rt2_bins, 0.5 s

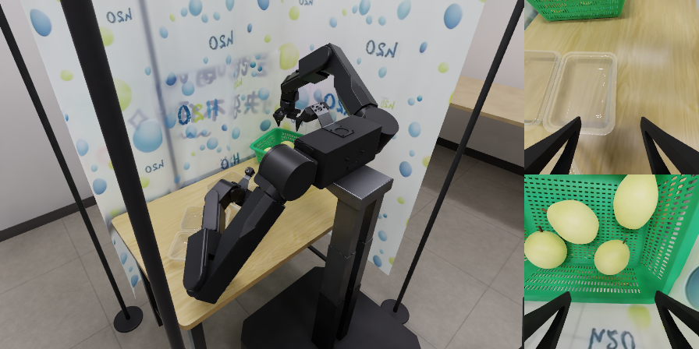R 535 -331 168, 1 0 -100, 94 33 1, 99. L 260 133 110, 17 -70 -69, -98 -21 -3, 71. Camera -484 703 864, 63 -53 -56, -65 -76 0

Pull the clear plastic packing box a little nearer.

0 127 128 128 128 128 129 3 124 125 124 129 132 118 137
